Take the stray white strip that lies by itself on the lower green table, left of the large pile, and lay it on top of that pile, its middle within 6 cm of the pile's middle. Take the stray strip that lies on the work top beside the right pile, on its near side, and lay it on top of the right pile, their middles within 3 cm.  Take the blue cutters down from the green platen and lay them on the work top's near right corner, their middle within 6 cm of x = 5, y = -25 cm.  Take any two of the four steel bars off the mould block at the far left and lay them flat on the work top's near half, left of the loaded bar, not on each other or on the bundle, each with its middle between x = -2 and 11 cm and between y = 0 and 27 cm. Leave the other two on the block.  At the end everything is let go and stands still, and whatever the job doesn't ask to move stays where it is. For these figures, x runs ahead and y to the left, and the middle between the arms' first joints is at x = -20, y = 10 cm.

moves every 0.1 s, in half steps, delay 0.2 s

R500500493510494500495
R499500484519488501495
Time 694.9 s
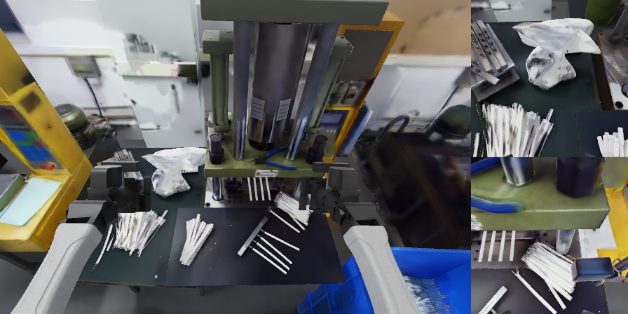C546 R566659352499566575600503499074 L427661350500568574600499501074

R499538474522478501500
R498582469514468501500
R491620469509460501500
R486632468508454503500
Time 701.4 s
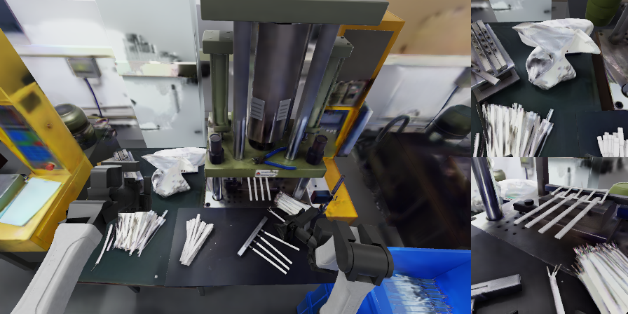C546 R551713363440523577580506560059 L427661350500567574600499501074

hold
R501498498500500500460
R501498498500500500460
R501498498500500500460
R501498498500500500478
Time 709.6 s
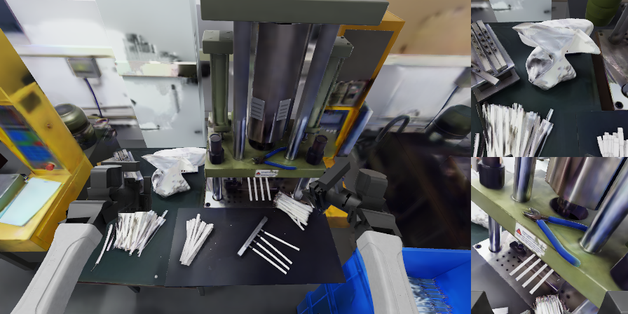C546 R559645358442538572571481568034 L427661350500567574600499501074

R488444571518452488500
R492456569521460488500
R494466560521466488500
R496472549520474490500
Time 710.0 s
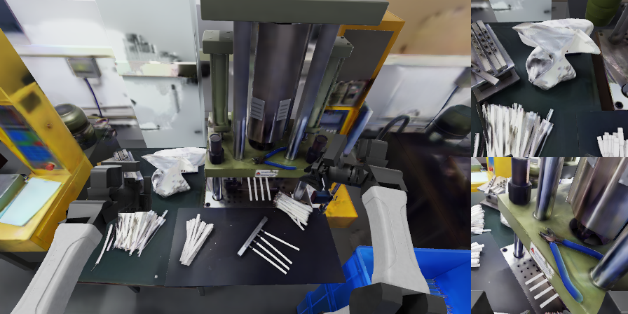C546 R556638366426541553552485584034 L427661350500567574600499501074

R499484546519478491500
R498496540514482491500
R497504538510484493500
R496508536509484491500
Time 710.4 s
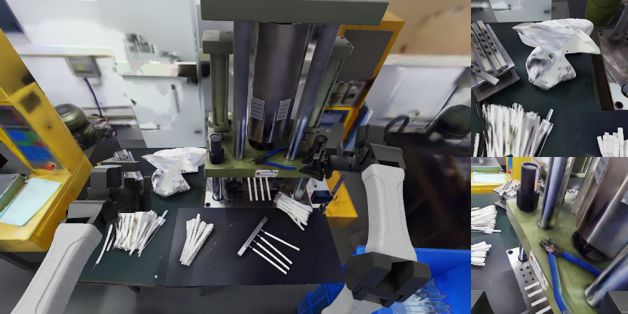C546 R555635370421541545543484589034 L427661350500567574600499501074

R496508536509484491500
R496508536509484491500
R500508534510488493500
R501506530515492493500
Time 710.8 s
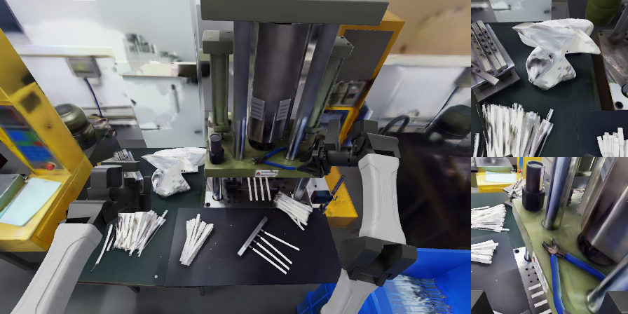C546 R554636372418543538537489592034 L427661350500567574600499501074

R502504524515494493500
R502502518512496494500
R502502518509496494500
R503504517509496494500
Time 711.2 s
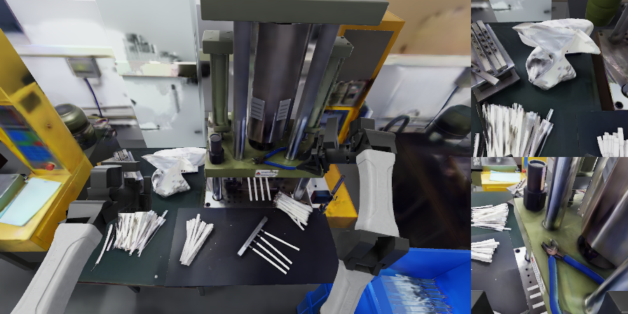C546 R554637374417543537534487593034 L427661350500567574600499501074

R502506514506498495500
R501508508
R503506507
R503506502
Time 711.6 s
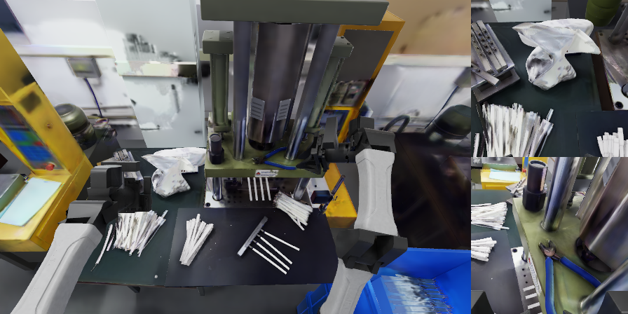C546 R554636376417543537532482593034 L427661350500567574600499501074

R503506502
R503506502
R502504501
hold
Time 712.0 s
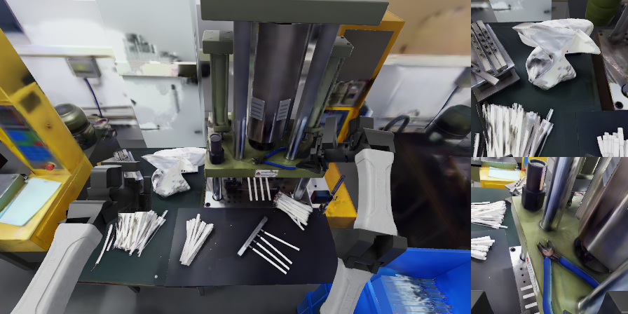C546 R554637376418543537532482593034 L427661350500567574600499501074

hold
hold
R486488495507502493500
R473476490515502486500
R453486486514506478500
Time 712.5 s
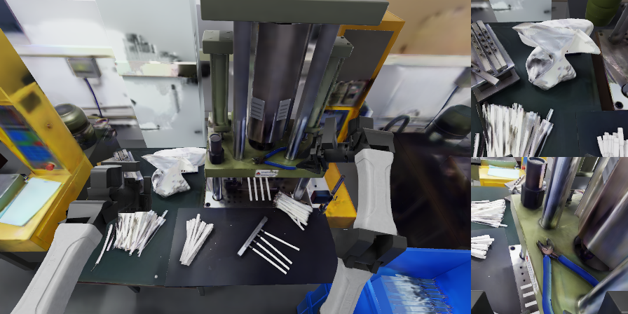C546 R554637378419544538532479592034 L427661350500567574600499501074

R443486486514510471500
R440504494509514470500
R450524504504518474500
R474534506497518480500
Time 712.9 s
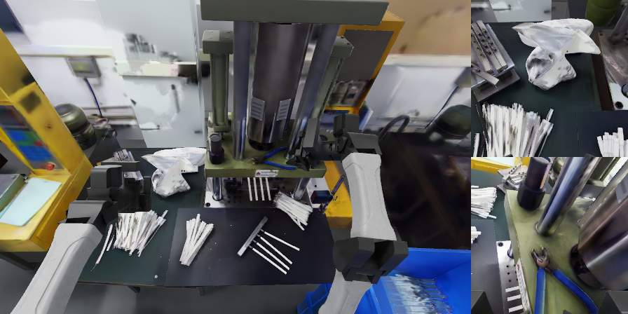C546 R543636380424549543527463589034 L427661350500567574600499501074

R494538505492516487500
R503530507493514493500
R501528506495510496500
R496528502493506500500
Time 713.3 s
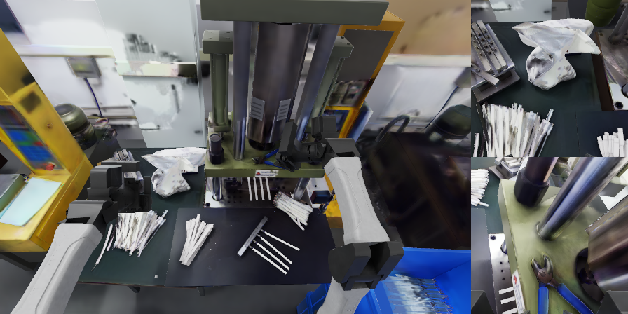C546 R538642383431555547528460587034 L427661350500567574600499501074

R494526498492504501500
R494522501493504500500
R494526501492502501500
R493530503492502501500
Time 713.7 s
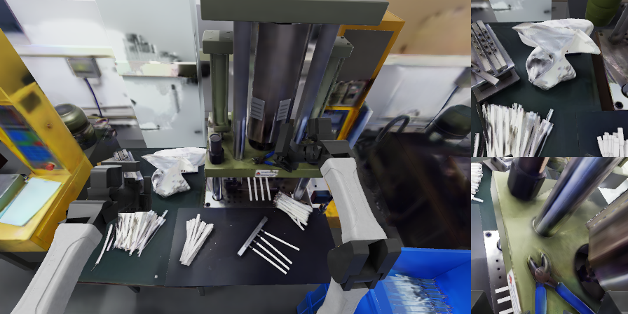C546 R537645385433556548529461587034 L427661350500567574600499501074

R495534504490502500500
R493536503490502500500
R496530499490502500500
R500522497492502501500
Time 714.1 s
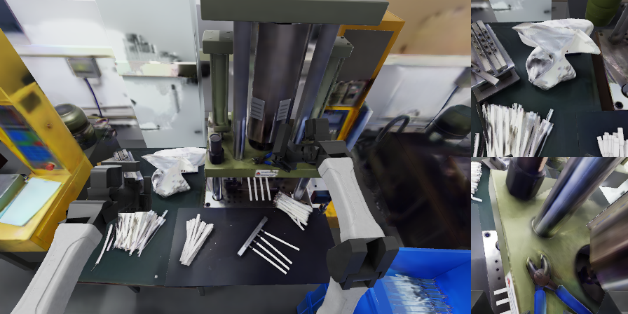C546 R536647386433557548529461587034 L427661350500567574600499501074

R501518496492502501500
R501518496493502503500
R501516496493502503500
R501518496492502501500
R501510496
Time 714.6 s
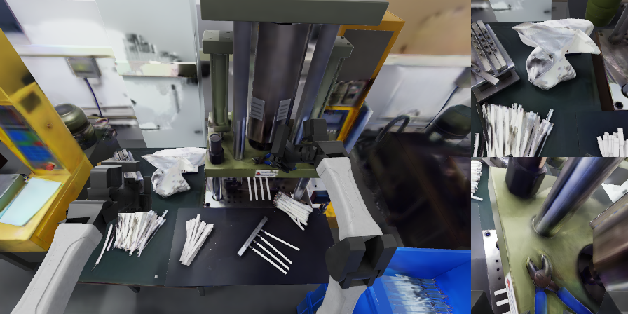C546 R536648386433557547530462588034 L427661350500567574600499501074

R501508496
R501506498
R501506498
R501506498497502500466
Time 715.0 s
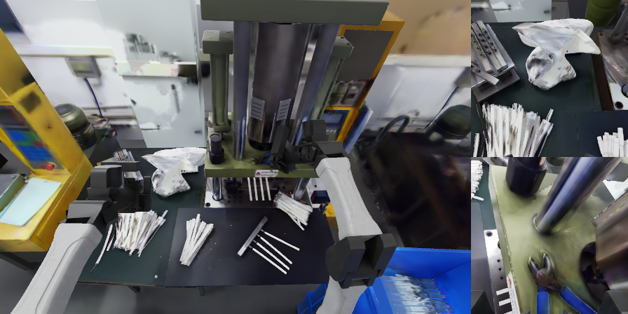C546 R536649386433558547530463588034 L427661350500567574600499501074

R501506498497502500466
R501506498497500500481
R500504500500500500490
R500504500500500500490
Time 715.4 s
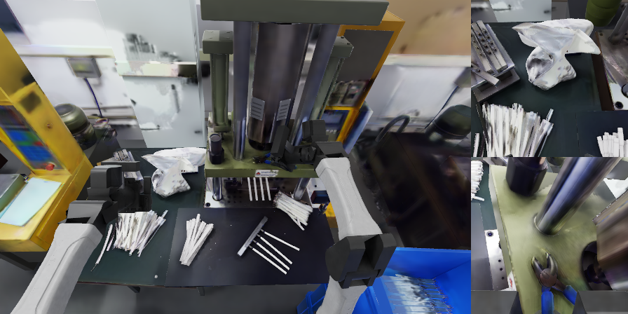C546 R536649386433558547530464588011 L427661350500567574600499501074

R500504500500500500490
R501504498
R501504498
R501504498
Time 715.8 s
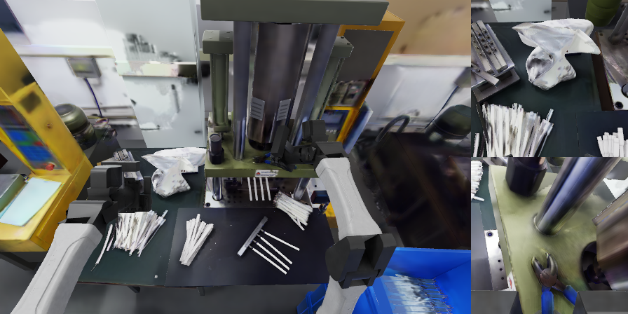C546 R536649386433558547530464588011 L427661350500567574600499501074

R502504497
R501504498
R501504498
R501504498
R501504498
R501504498
R496466495504496501490
R493430493510492500490
R488422482513484499490
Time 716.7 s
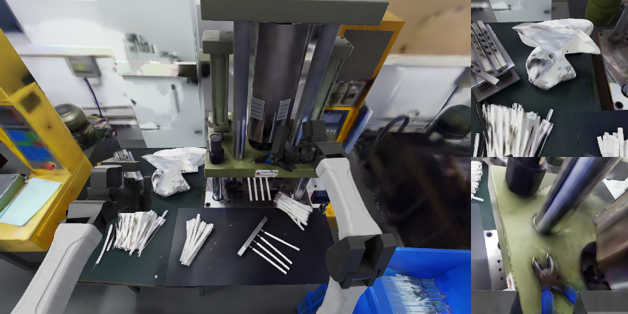C546 R536649385433558546530464588011 L427661350500567574600499501074

R483418483520478502490
R480436463519476504490
R479452448515476506490
R486440433519482504490
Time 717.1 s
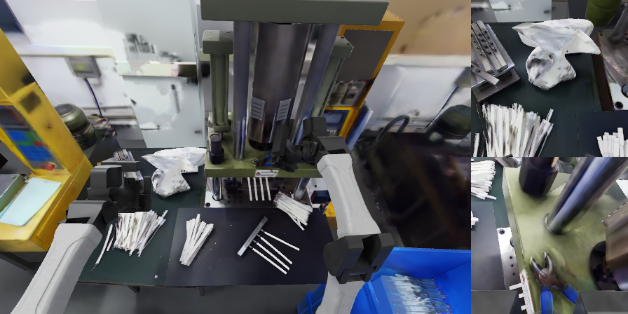C546 R535648381432562539525469592011 L427661350500567574600499501074

R493416421525486506490
R504418419524496505490
R513424423524502505490
R520432428524514505490
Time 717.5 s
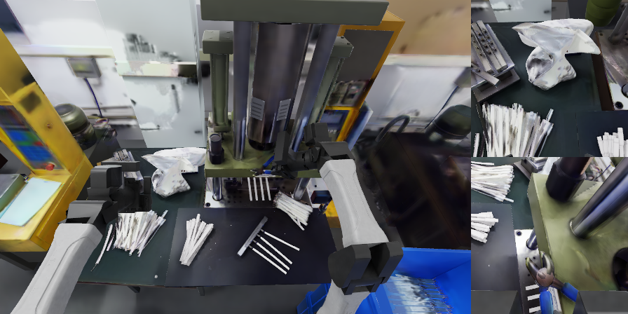C546 R535647370429561535520470593011 L427661350500567574600499501074

R524442429520524502490
R533452427518536503490
R538456431515544503490
R542470442512550504490
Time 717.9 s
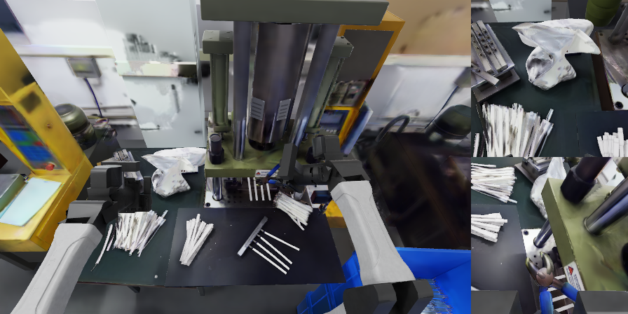C546 R538646358433559544529466589011 L427661350500567574600499501074

R544482453512554504490
R545496461510554503490
R545502466510556503490
R547502472510556503490
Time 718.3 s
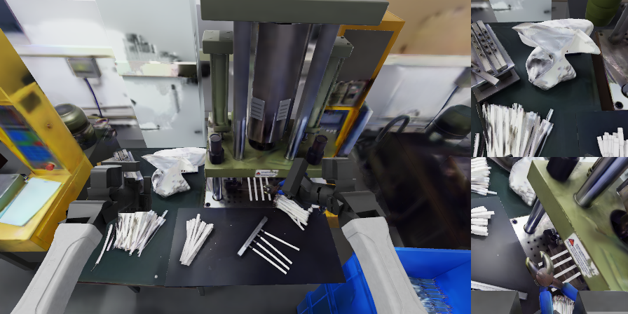C546 R544649349447559561551465579011 L427661350500567574600499501074

R550500475512556504490
R552502479513558502490
R551502480515558503490
R551502480515558503490
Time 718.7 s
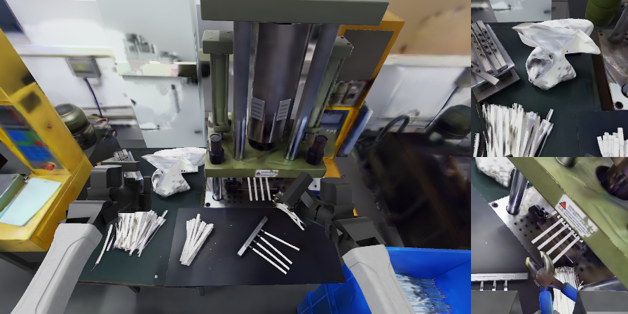C546 R551657344465560572570465562011 L427661350500567574600499501074

R553502481515558503490
R555502483516558502490
R556502484516558502490
R556502484516558502490
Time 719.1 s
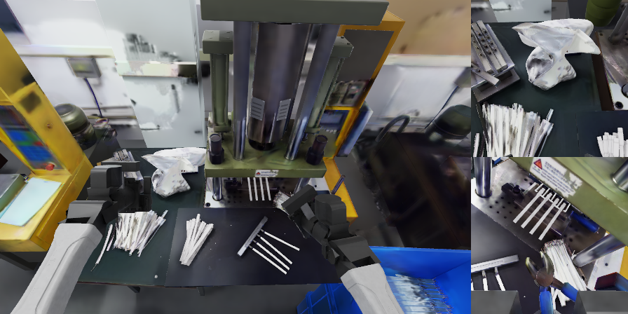C546 R557666339486561578584465542011 L427661350500567574600499501074

R556502484518560503490
R555504485518558503490
R555508485518560503490
R553516489517556500490
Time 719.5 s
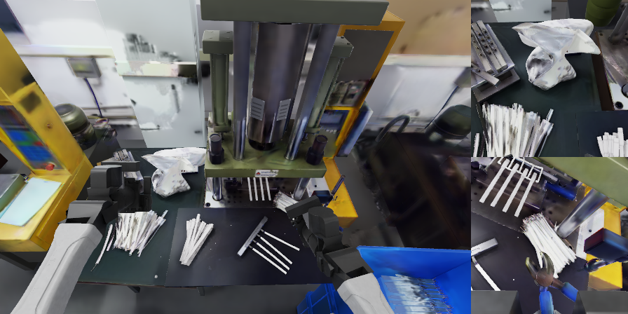C546 R565675335509561578592464518011 L427661350500567574600499501074

R551524490514554501490
R541512495513542499490
R537518500513538499490
R537526507514536498490
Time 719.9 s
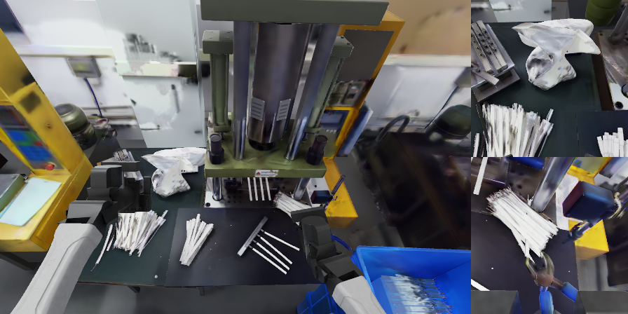C546 R572685331529562573593463495011 L427661350500567574600499501074

R536532504511532498490
R530540502510524497490
R527540507513520499490
R523540509511516498490
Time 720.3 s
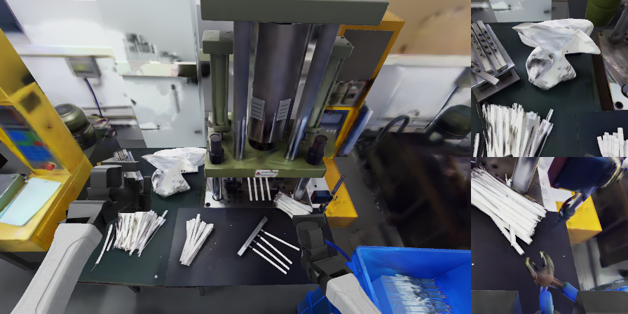C546 R576695330539561569591462482011 L427661350500567574600499501074

R520530507508514499490
R515520511508510499490
R511508515511508498490
R507504517511506498490
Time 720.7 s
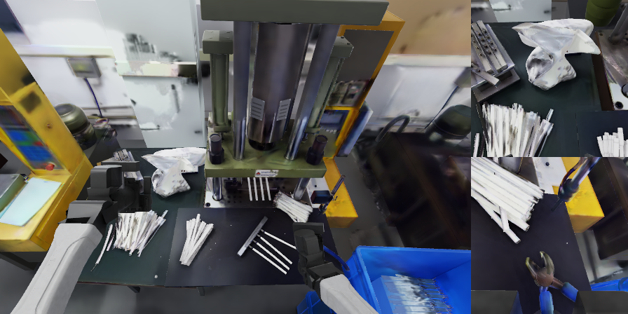C546 R578706329543561567590462477011 L427661350500567574600499501074

R508500516508506499490
R507494517508504499490
R506490519511504498490
R505488521511504498490
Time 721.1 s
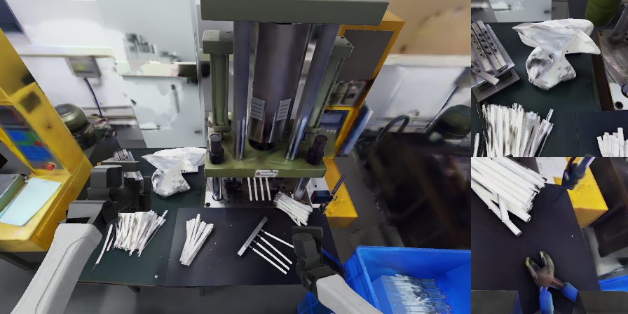C546 R578711328544561566589462476011 L427661350500567574600499501074

R506492519508504499490
R504496515507502497490
R503496512
R501496508
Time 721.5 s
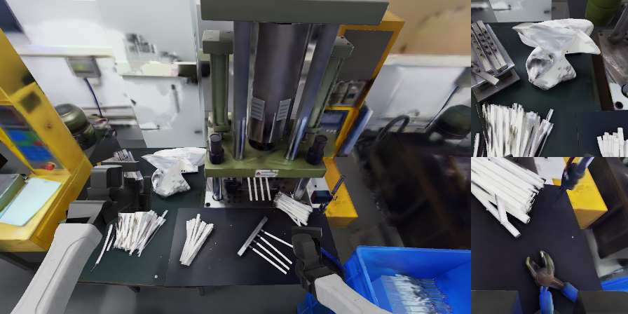C546 R579712330545558568589462474011 L427661350500567574600499501074

R501496506
R501496506
R500496507
R500496507
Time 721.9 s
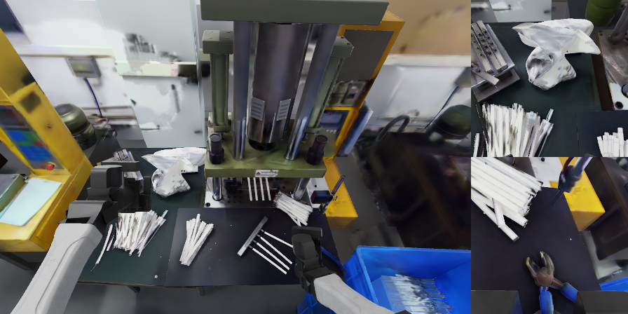C546 R579712330546557568588462473011 L427661350500567574600499501074

R500496507
R499496504
R499496504
R499496504500500503518
R499496504500500503518
R496494505502500501516
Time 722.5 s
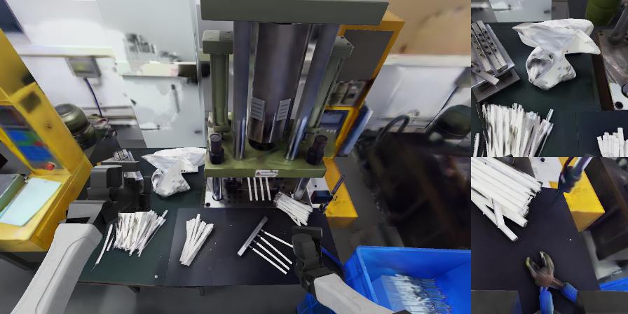C546 R579712330546557568588462473012 L427661350500567574600499501074

R491496509
R491496509
R491496509
R493496507
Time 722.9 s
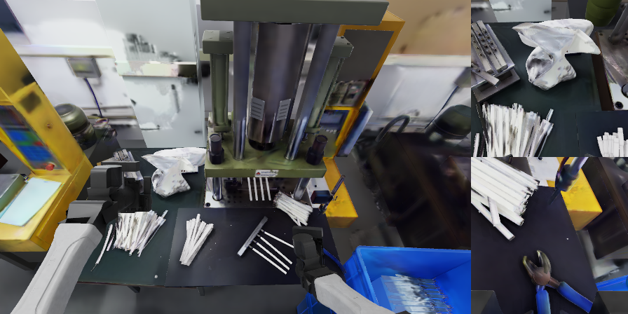C546 R580712330547557567588461472027 L427661350500567574600499501074

R493496507
R493496507
R493496507
R493496507
R493496507
R493496507
R493496507
R493496507
R493496507
R486468519508498506500 L489500495503500500460
R477442532513498507500 L478502489504498501460
R470420545520500507500 L475504484507498500468
R469404547523502509500 L461530482502500501490
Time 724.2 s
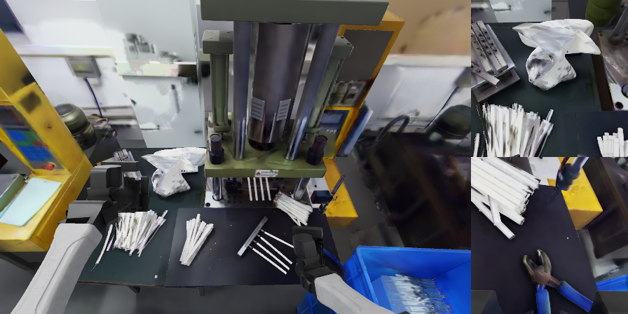C546 R580711329546560566588460474027 L426660350499566575600499502038

R467400535520500510500 L451556482496500502507
R470402525517502510500 L446578483490500500500
R475422524519502508500 L466562485490504500500
R480430520516500512500 L468556487493504500500
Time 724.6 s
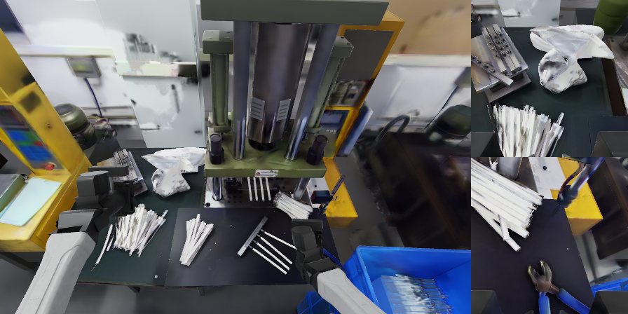C546 R576701332544560567589463475027 L417665348496565576600500506028

R486436509509498514500 L463560490494504501500
R483430510509496519500 L450578484490502500500
R483434517513496519500 L463568483488504499500
R488440516509496521500 L463570483488504499500
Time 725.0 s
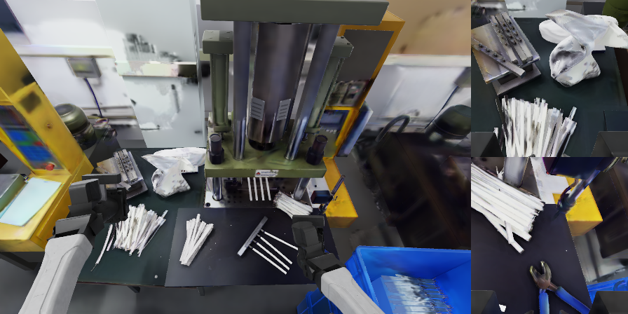C546 R574696330540564566591466478027 L410672347494565575600500508028

R493448507504494522500 L459576485490504497500
R493446507502490524500 L450586481488502496500
R489448512506490519500 L464576481488504496500
R489450512504486518500 L466572483490504497500
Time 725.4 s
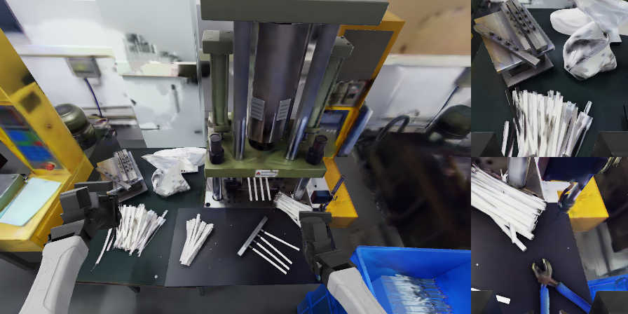C546 R575692329532570564595475480027 L401680345492567574599500510028

R493454507500484517500 L460572483491504499500
R496454505499484519500 L449584478490502497500
R493456510504486515500 L466574478488504496500
R492458511502484514500 L468572479489504495500
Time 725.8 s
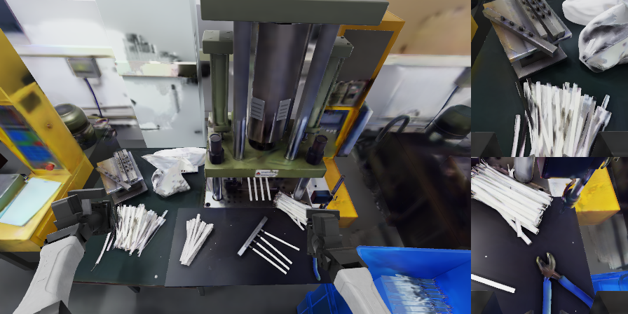C546 R575689327523577560597483485027 L393689344491568572599501512028

R494460505497482515500 L460570483492504497500
R498456506495482516500 L449580478492502497500
R496460512502484511500 L470570476491504496500
R492476504497484510500 L469558495494504498500
